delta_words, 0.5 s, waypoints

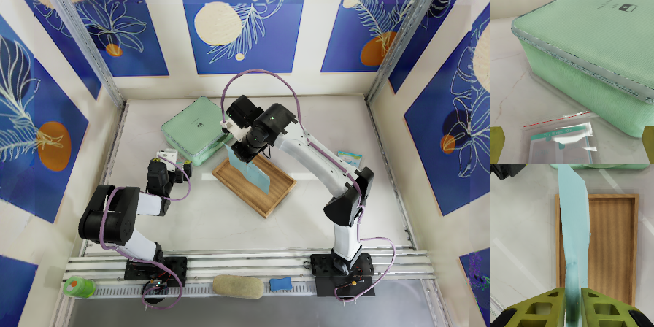R -19 704 447, -29 92 26, 67 0 74, 8. L -288 885 526, 2 41 91, 99 9 -6, 93. Camera 965, -2 86 50, 100 2 0

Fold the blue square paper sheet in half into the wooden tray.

R right 10 down 50 away 10 tipaway 0 close 8 L right 0
